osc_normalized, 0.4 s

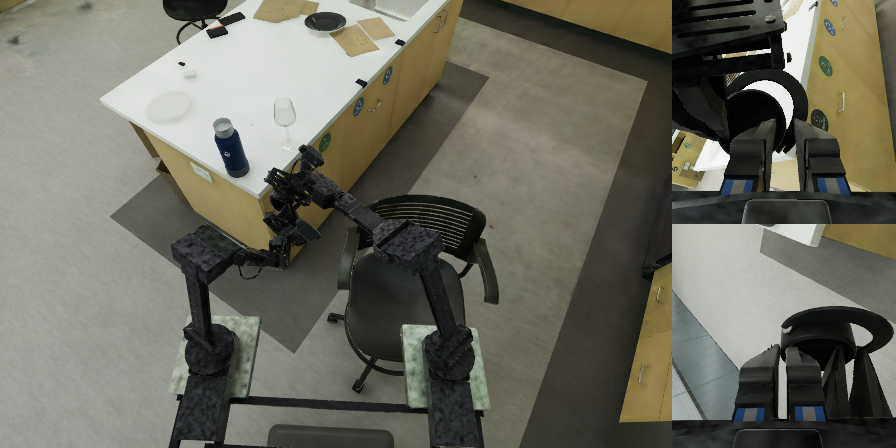R 443 182 232, 34 62 -71, -12 -72 -68, 5. L 427 135 186, 98 -8 -17, -18 -64 -75, 17. Camera -177 -20 1112, 51 1 -86, 2 -100 0

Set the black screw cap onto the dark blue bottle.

[0.000, 0.015, 0.016, 0.041, 0.059, 0.026, 1.00, -0.196, 0.016, 0.032, -0.036, 0.000, -0.027, 0.14]
